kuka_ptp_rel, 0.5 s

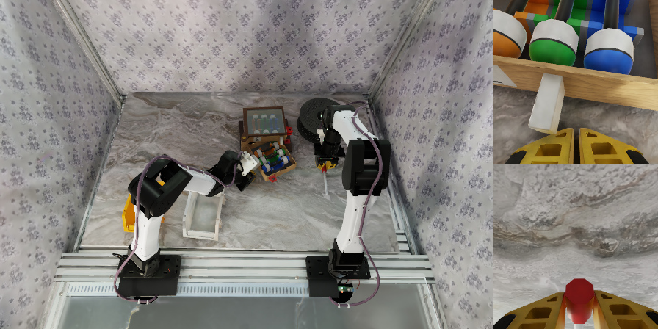R joints 1 123 96 -76 -1 0, 354 -299 61, -22 0 -97, -1 -100 0, 17. L joints -42 117 52 25 12 7, 345 -29 13, 44 -63 -64, -81 -59 3, 1. Camera -138 -15 952, 49 1 -87, 1 -100 0

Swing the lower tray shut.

R: GRIP(1.6)
L: PTP_REL {A1 -5.74, A2 3.92, A3 7.22, A4 -7.16, A5 -15.73, A6 -11.21}
L: GRIP(1.6)
